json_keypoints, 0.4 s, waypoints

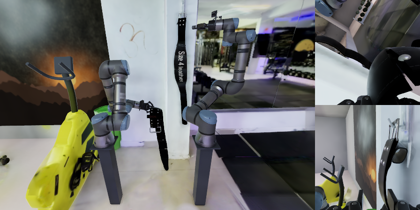R 419 -339 1479, 30 96 0, 96 -30 -1, 39. L 427 8 756, 6 -96 -26, -55 19 -82, 12. Camera -843 -76 1275, 93 5 -35, 4 -100 -4
{"right": {"points": [383.9, -453.8, 1478.8, 391.1, -330.4, 1479.1, 447.6, -347.9, 1478.5]}, "left": {"points": [419.8, 124.0, 786.9, 417.7, 11.3, 742.7, 435.5, 5.3, 769.3]}}

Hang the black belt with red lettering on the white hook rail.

{"right": {"points": [383.9, -453.6, 1478.8, 390.7, -330.2, 1479.1, 447.9, -347.8, 1478.7]}, "left": {"points": [415.2, 94.0, 892.9, 409.1, -21.3, 858.6, 424.0, -24.3, 872.0]}}
